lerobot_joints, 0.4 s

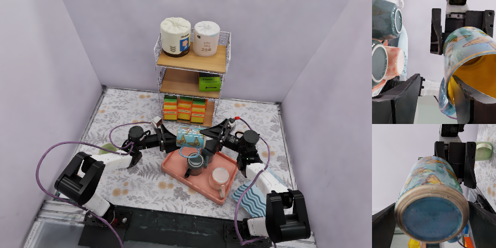R joints 13 83 42 40 -55 91, 309 -72 263, 38 92 -1, -2 0 -100, 85. L joints -23 92 38 51 47 -91, 301 22 209, 36 -93 -4, 6 -2 100, 42. Camera -115 -27 968, 56 4 -83, 10 -99 3
{"right_j1.pos": 12.7, "right_j2.pos": 82.5, "right_j3.pos": 41.8, "right_j4.pos": 40.3, "right_j5.pos": -54.5, "right_j6.pos": 91.1, "right_grip.pos": 94, "left_j1.pos": -22.7, "left_j2.pos": 92.2, "left_j3.pos": 38.2, "left_j4.pos": 50.9, "left_j5.pos": 47.3, "left_j6.pos": -90.8, "left_grip.pos": 46}

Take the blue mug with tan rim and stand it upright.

{"right_j1.pos": 12.8, "right_j2.pos": 82.3, "right_j3.pos": 41.5, "right_j4.pos": 40.5, "right_j5.pos": -54.1, "right_j6.pos": 90.9, "right_grip.pos": 74, "left_j1.pos": -22.9, "left_j2.pos": 91.7, "left_j3.pos": 39.7, "left_j4.pos": 51.3, "left_j5.pos": 46.2, "left_j6.pos": -90.6, "left_grip.pos": 0}
